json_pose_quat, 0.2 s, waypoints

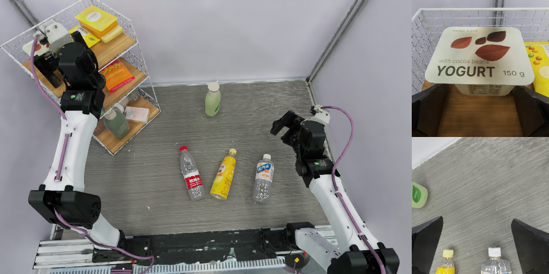R 368 -313 206, 88 -16 -45, -33 -88 -34, 88. L 515 406 433, 68 74 -1, 74 -68 -2, 88. Camera -1 3 922, 44 -2 -90, -5 -100 0
{"right": {"position": [0.368, -0.313, 0.206], "rotation": [0.055, -0.819, 0.239, -0.519], "gripper": 0.088}, "left": {"position": [0.515, 0.406, 0.433], "rotation": [0.289, -0.654, -0.279, -0.641], "gripper": 0.088}}

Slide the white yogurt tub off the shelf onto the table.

{"left": {"position": [0.521, 0.408, 0.435], "rotation": [0.279, -0.656, -0.272, -0.647]}}
